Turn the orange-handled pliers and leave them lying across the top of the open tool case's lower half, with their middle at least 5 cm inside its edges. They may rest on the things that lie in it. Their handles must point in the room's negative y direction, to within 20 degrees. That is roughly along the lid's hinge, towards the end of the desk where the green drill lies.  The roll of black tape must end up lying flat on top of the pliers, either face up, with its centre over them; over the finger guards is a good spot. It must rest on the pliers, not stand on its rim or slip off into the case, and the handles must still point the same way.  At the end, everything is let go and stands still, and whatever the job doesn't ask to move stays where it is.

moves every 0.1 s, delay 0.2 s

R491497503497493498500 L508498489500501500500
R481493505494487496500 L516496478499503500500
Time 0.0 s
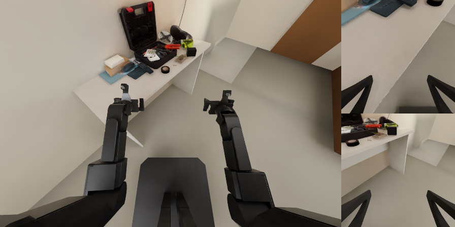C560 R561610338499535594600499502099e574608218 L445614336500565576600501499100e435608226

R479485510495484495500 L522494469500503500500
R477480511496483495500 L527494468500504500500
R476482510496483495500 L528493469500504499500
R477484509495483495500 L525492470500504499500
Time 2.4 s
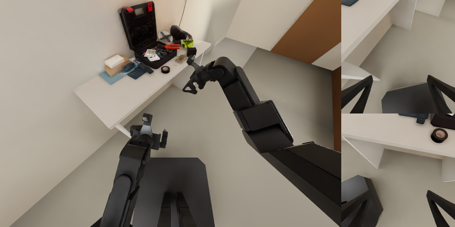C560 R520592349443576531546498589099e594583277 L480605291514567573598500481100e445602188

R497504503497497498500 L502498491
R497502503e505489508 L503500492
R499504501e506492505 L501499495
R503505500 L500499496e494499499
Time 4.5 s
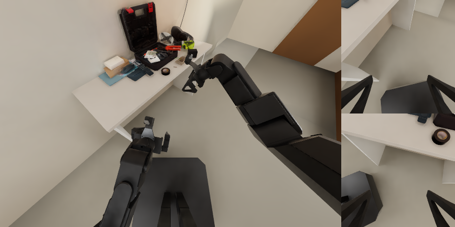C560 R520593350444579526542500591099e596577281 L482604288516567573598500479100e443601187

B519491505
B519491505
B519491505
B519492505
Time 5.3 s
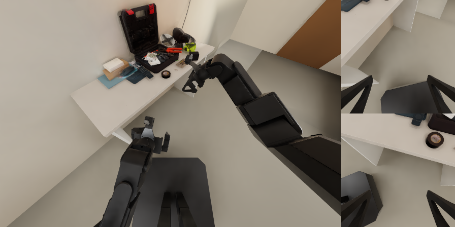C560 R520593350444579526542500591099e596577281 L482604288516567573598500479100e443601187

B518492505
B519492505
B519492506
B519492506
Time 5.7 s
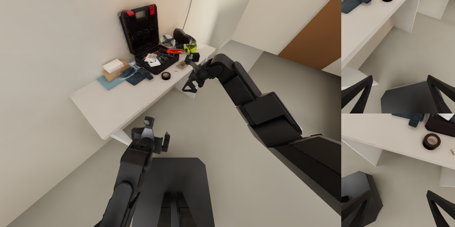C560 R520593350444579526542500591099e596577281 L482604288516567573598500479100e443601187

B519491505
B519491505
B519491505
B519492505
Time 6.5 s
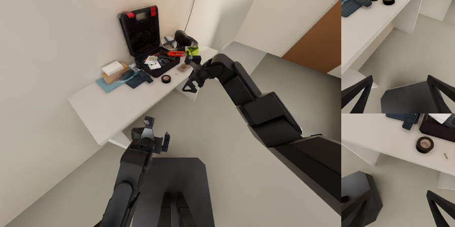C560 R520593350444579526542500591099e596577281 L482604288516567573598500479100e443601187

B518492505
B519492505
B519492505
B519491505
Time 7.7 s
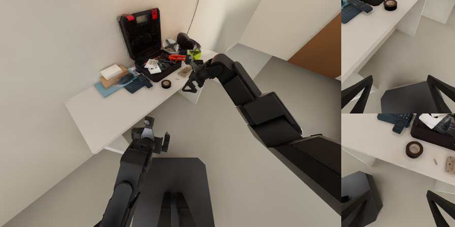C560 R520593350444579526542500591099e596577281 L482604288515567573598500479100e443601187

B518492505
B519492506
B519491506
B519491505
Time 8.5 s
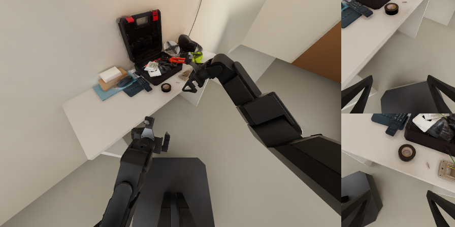C560 R520593350444579526542500591099e596577281 L482604288515567573598500479100e443601187

B518492505
B518492505
B518492505
B518492506
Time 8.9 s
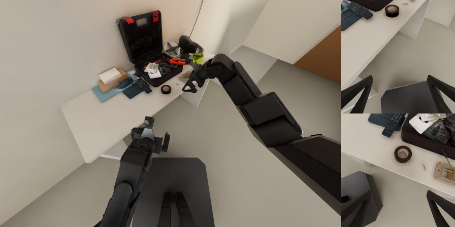C560 R520593350444579526542500591099e596577281 L482604288515567573598500479100e443601187

B519491505
B519491505
B519491505
B519491505
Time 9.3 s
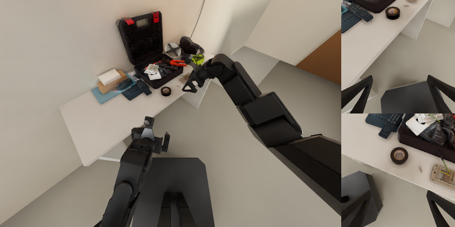C560 R520593350444579526542500591099e596577281 L482604288515567573598500479100e443601187

B519492505
B519492506
B519492506
B518492506
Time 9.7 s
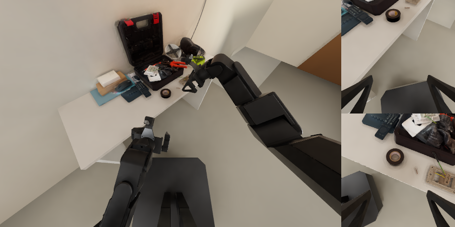C560 R520593350444579526542500591099e596577281 L482604288515567573598500479100e443601187

B518492505
B518492505
B518492505
B519491505
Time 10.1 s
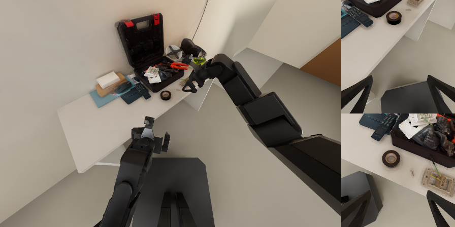C560 R520593350444579526542500591099e596577281 L482604288515567573598500479100e443601187

B519491505
B519491505
B519492505
B519492505
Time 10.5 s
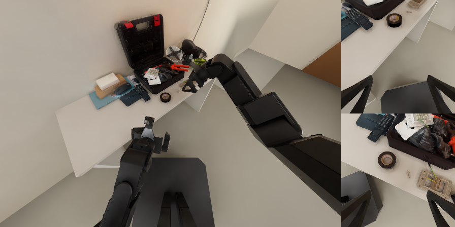C560 R520593350444579526542500591099e596577281 L482604288515567573598500479100e443601187

B519492505
B518492505
B518492505
B518491505
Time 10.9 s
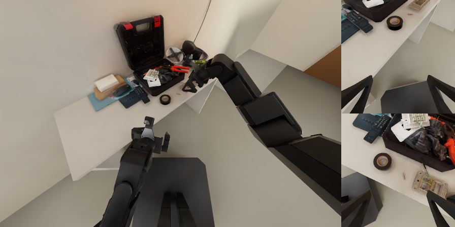C560 R520593350444579526542500591099e596577281 L482604288515567573598500479100e443601187

B518491505
B519491506
B519492506
B519492505
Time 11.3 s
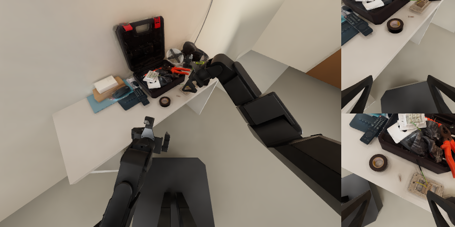C560 R520593350444579526542500591099e596577281 L482604288515567573598500479100e443601187

B519492505
B519492505
B519492505
B518492505
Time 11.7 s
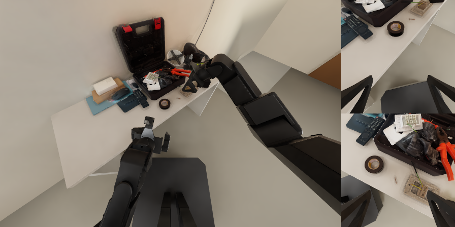C560 R520593350444579526542500591099e596577281 L482604288515567573598500479100e443601187

B518491505
B518491506
B518491506
B519492506
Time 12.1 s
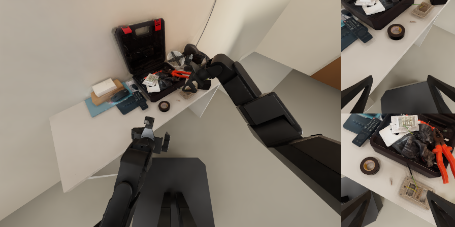C560 R520593350444579526542500591099e596577281 L482604288515567573598500479100e443601187

B519492505
B519492505
B519492505
B519491505
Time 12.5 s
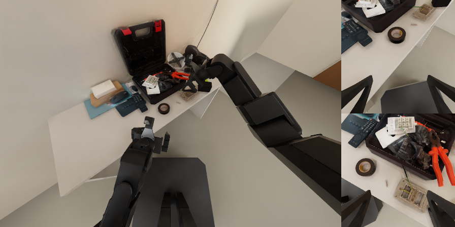C560 R520593350444579526542500591099e596577281 L482604288515567573598500479100e443601187

B518491505
B518491505
B518492505
B518492505
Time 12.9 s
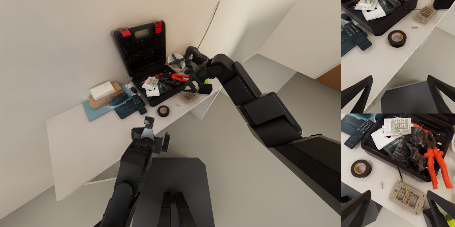C560 R520593350444579526542500591099e596577281 L482604288515567573598500479100e443601187

B519492505
B519492505
B519492506
B519492506
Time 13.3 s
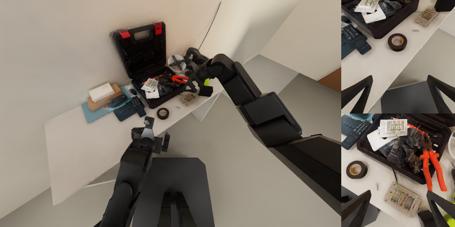C560 R520593350444579526542500591099e596577281 L482604288515567573598500479100e443601187

B519491505
B518491505
B518491505
B518491505
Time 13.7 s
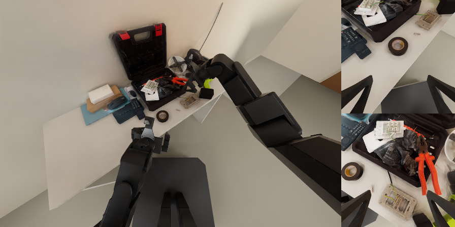C560 R520593350444579526542500591099e596577281 L482604288515567573598500479100e443601187

B518492505
B519492505
B519492505
B519492505
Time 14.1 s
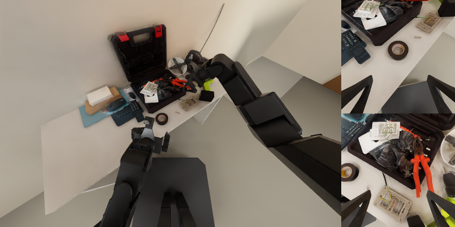C560 R520593350444579526542500591099e596577281 L482604288515567573598500479100e443601187

B519492506
B518492506
B518491505
B518491505
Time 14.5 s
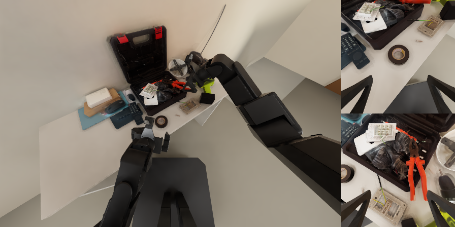C560 R520593350444579526542500591099e596577281 L482604288515567573598500479100e443601187

B518491505
B519491505
B519492505
B519492505
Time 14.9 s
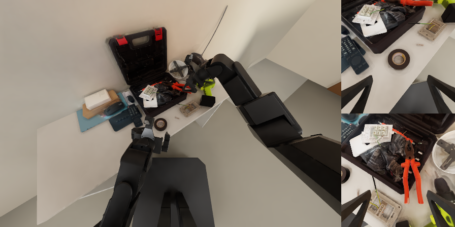C560 R520593350444579526542500591099e596577281 L482604288515567573598500479100e443601187

B519492505
B518492506
B514493504
B509495502
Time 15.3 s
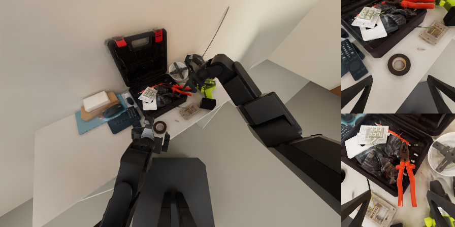C560 R520593350444579526542500591099e596577281 L482604288515567573598500479100e443601187

B505497501
hold
hold
hold
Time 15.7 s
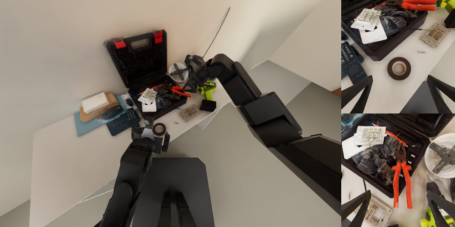C560 R520593350444579526542500591099e596577281 L482604288515567573598500479100e443601187

hold
R492512506499500496466 L501512506496500500500
R484523512498500493466 L502524513492499501500
R478528515496500492480 L503530519492499501500
R475524510497499495500e479493519 L502528518494499501500
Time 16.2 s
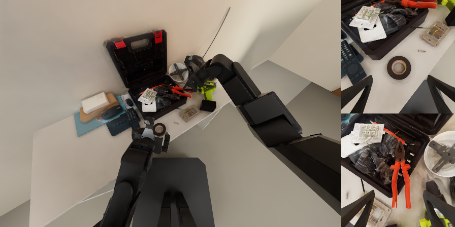C560 R520596351448581526543499590076e595576282 L482606288515569570598500478100e443602188

R483522508498499496500e487492515 L501525512494499500500e499506515
R492521506499499494500 L500521509495498500500e497504513
R493517506499500496500 L499517509
R489508503 L500511505
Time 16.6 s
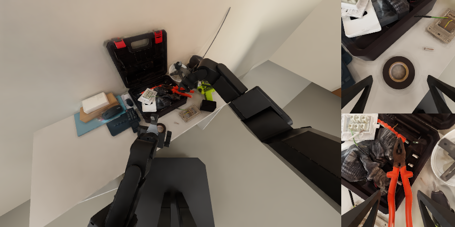C560 R514604355452585523542499591065e590574288 L484615292514575565598500479100e444604194

R490506502 L500510503
R494507502 L499509503
R494509500 L499510503
R493509499 L499510502e492501505
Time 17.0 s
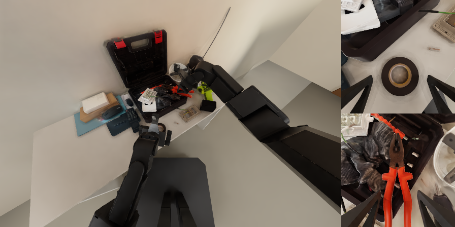C560 R513609357455586523543499590065e588574289 L483619294513576564598500481100e444605196

R492509499 L499510502e491501506
R492509499 L500510503
R493509499 L500508503
R493506498 L500505502
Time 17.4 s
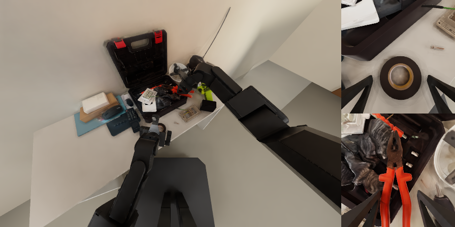C560 R513611358455586524543498590065e587574289 L483623295512576564598500481100e442605197

R494504498 L499503502
R494503498 L499502502
R493503498 L499502502
R493503498 L499502502
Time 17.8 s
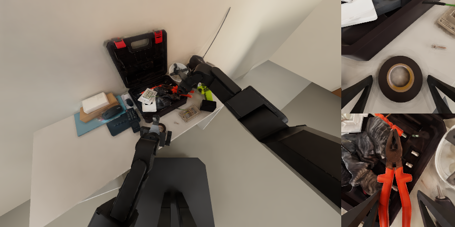C560 R513612358455586524543498590065e587574289 L484624295513576563598500481100e442605197

R493503497 L499502502
R494502497 L499501501
R498502498
hold
hold
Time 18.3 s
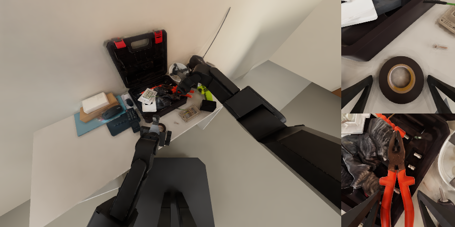C560 R511613358455586523543498590065e586575290 L483624295513576563598500481100e441605197

hold
hold
R499500500500500500460 L500500500500500500460
R500500500500500500460 L500500500500500500460
R500500500500500500460 L501500500500500500460
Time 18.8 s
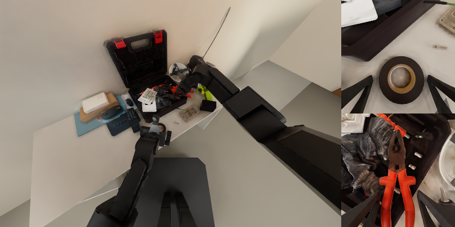C560 R511613357455586523543498590058e586575289 L483624295513576563598500481093e441605198

R500499500500500500460 L500500500500500500460
R500500501500500500460 L500500500500500500460
R500499501500500500460 L500500500500500500460
R499481501500497500490 L500480501501500500490
